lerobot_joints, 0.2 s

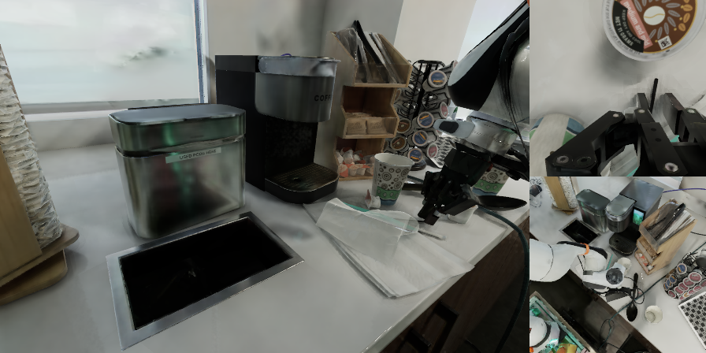R joints 36 8 -52 -145 47 148 -112, 454 -100 18, 17 25 -95, -83 56 0, 22. Camera 275 482 315, 74 -54 -41, -57 -82 4
{"j1.pos": 36.4, "j2.pos": 8.2, "j3.pos": -51.7, "j4.pos": -145.2, "j5.pos": 47.0, "j6.pos": 148.3, "j7.pos": -112.0, "grip.pos": 24}

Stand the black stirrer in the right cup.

{"j1.pos": 36.1, "j2.pos": 9.1, "j3.pos": -51.3, "j4.pos": -145.0, "j5.pos": 48.1, "j6.pos": 148.3, "j7.pos": -112.8, "grip.pos": 25}
